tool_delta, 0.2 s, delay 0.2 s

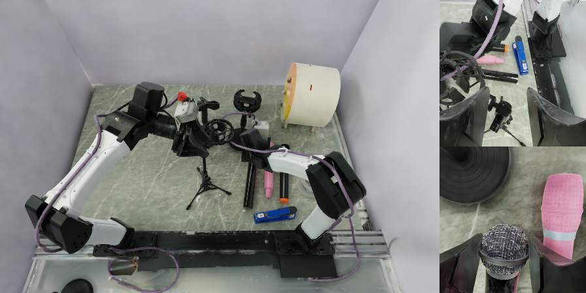R 154 918 519, 6 73 68, 100 -2 -7, 52. L -25 625 381, 96 26 -12, -10 -11 -99, 43. Camera 961, 2 86 52, 100 -2 0

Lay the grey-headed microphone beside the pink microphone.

R494500517501501501459 L512494496505501511501
